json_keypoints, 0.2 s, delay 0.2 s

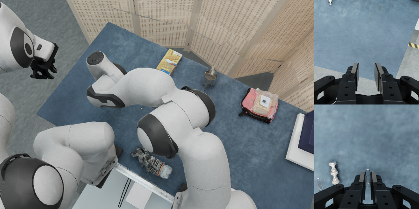R 292 361 48, 0 0 -100, -99 -15 0, 7. L 179 519 312, 0 1 -100, -97 -25 0, 22. Camera 24 -47 1021, 31 16 -94, 46 -89 0
{"right": {"points": [292.8, 360.8, 168.1, 305.6, 362.6, 48.1, 278.9, 358.6, 48.2]}, "left": {"points": [179.0, 518.2, 432.1, 158.2, 513.5, 312.1, 198.8, 524.2, 312.0]}}

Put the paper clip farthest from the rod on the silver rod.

{"right": {"points": [306.2, 399.2, 169.7, 316.2, 401.4, 49.7, 296.8, 396.3, 49.7]}, "left": {"points": [179.1, 518.1, 432.2, 158.3, 513.4, 312.3, 199.2, 524.1, 312.2]}}
